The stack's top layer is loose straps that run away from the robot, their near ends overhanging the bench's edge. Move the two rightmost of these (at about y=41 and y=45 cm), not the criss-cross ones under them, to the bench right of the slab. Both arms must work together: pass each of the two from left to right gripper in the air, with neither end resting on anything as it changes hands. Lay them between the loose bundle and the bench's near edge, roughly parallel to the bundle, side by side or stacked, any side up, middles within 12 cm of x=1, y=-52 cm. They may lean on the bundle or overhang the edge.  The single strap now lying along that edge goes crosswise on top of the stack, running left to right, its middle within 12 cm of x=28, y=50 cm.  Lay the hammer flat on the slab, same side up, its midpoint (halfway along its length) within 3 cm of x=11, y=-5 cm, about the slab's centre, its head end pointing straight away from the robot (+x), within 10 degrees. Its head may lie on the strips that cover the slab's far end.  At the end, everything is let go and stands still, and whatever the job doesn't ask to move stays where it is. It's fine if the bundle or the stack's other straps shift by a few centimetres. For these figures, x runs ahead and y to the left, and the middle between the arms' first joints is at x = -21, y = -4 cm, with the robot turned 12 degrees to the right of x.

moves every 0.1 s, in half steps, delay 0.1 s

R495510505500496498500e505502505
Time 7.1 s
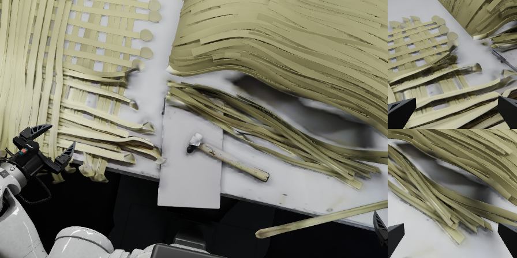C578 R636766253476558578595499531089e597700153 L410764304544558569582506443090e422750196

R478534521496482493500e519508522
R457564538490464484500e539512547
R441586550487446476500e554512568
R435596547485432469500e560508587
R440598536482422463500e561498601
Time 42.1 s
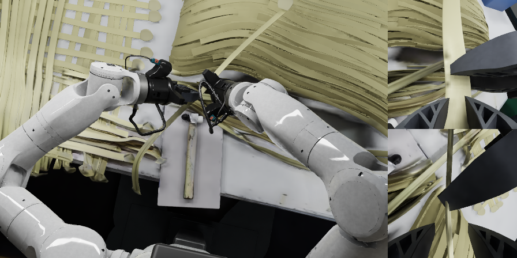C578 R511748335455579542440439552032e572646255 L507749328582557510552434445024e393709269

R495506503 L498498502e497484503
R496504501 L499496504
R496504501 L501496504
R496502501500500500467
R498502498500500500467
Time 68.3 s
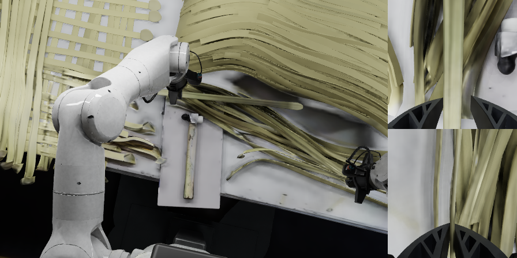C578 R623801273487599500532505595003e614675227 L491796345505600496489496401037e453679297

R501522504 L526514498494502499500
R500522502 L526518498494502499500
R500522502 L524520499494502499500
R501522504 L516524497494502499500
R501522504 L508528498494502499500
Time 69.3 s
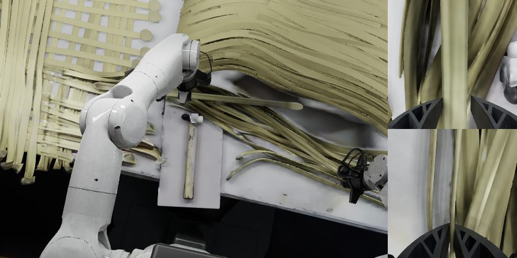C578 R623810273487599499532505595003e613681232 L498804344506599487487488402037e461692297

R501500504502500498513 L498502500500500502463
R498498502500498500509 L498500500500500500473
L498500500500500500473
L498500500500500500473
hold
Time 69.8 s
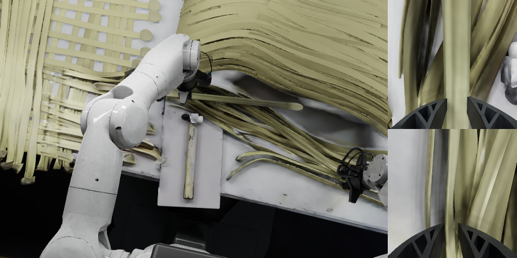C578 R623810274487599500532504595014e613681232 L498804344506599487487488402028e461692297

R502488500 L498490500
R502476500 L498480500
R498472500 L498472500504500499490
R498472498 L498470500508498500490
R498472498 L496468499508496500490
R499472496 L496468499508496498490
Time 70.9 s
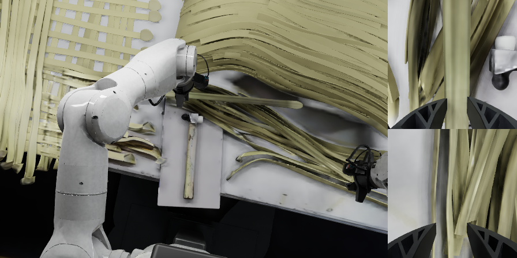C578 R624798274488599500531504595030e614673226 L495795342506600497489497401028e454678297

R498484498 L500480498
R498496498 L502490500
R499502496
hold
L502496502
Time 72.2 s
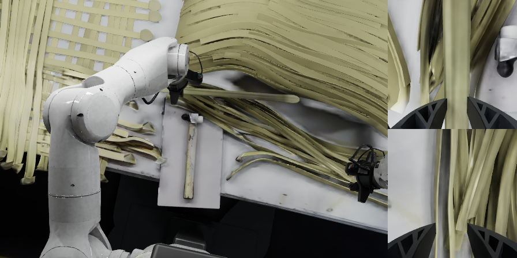C578 R624795274487599500532504595031e614672224 L492792345507600501490501400028e450674296

L268506582513490501490e387514490
L225514553509490504490e374520479
L197520512504490507490e369524465
L187526465498490511490e373528452
L200530421492490512490e383528444
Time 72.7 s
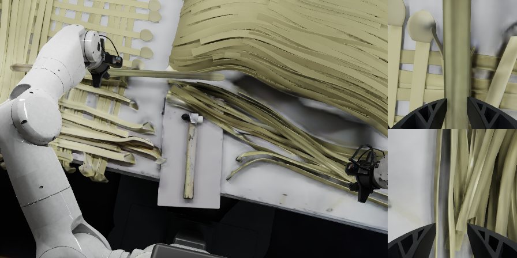C578 R624795274487599500532504595031e614672224 L425794360505599510495511401028e420678291

L231532387488492511490e399528440
L278528377486494509490e418524442
L336522389487494507490e440520452
L404512427493496504490e464512469
L462506467e487506487
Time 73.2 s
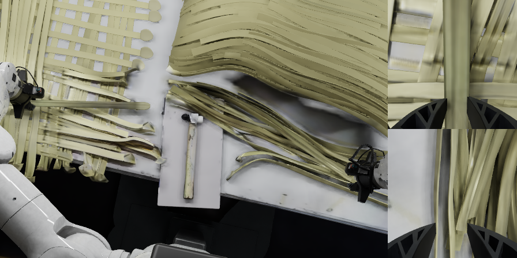C578 R624795274487599500532504595031e614672224 L372800337498600502498502400028e398684279

L491500496
hold
hold
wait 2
L500510498
L500518500
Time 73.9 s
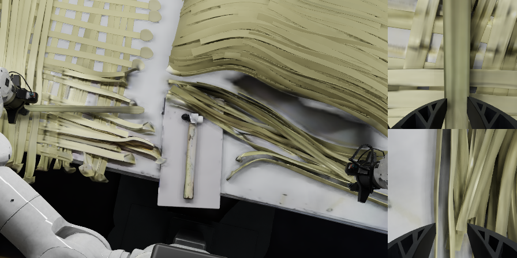C578 R624795274487599500532504595031e614672224 L367801333497600501499501400028e397684277

L502524498
L500524498
L500524498
L500524500
L500520500
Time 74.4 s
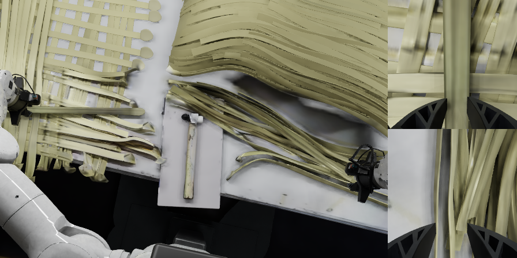C578 R624795274487599500532504595031e614672224 L367806333497600501499500400028e398688279

L500514498
L500508498
L502506500
L502506500500500500519
L502504500500500500519
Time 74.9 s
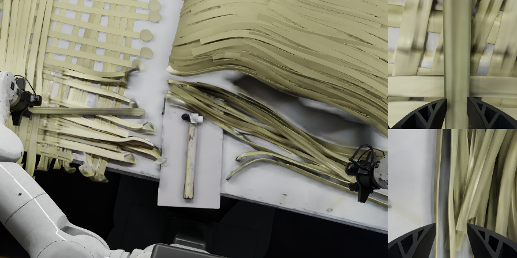C578 R624795274487599500532504595031e614672224 L367808333497600500499500400028e399690279

L502504498498500500515
hold
hold
hold
hold
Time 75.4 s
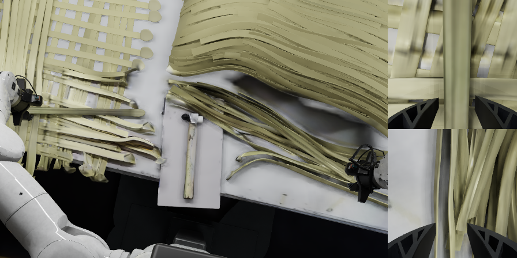C578 R624795274487599500532504595031e614672224 L367809333497600500499500400045e399691280

L500488500
L500476500
L498480502
L496480501
L497474497
L498480498
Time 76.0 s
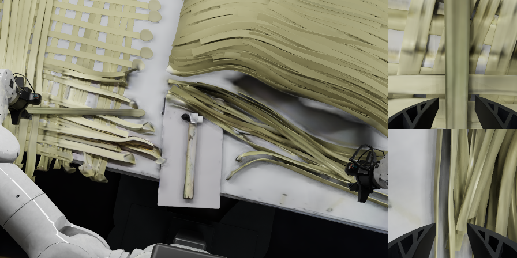C578 R624795274487599500532504595031e614672224 L368804333497600499499499400045e398688279

L498480502
L498476498
L498482500
L498480500
L497474497
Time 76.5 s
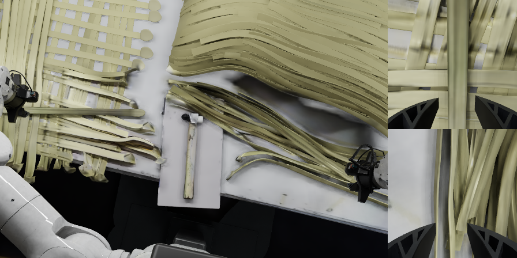C578 R624795274487599500532504595031e614672224 L368799333497600500499500400045e397684277

L498480500
L498492502
hold
hold
hold
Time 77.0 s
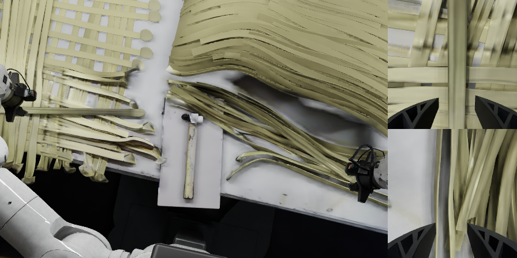C578 R624795274487599500532504595031e614672224 L368796333497600500499500400045e396682276

hold
hold
hold
hold
hold
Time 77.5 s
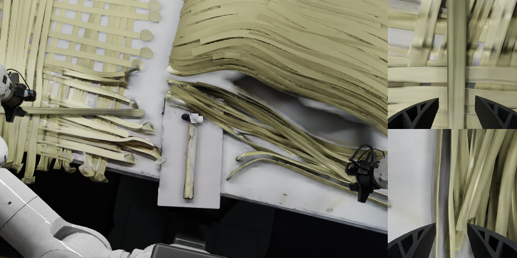C578 R624795274487599500532504595031e614672224 L367796333497600500499500400045e396682276

hold
hold
hold
hold
hold
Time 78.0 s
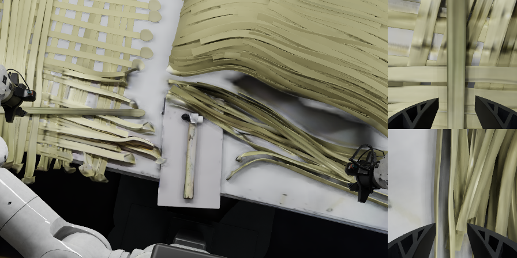C578 R624795274487599500532504595031e614672224 L367796333497600500499500400045e396682276

done
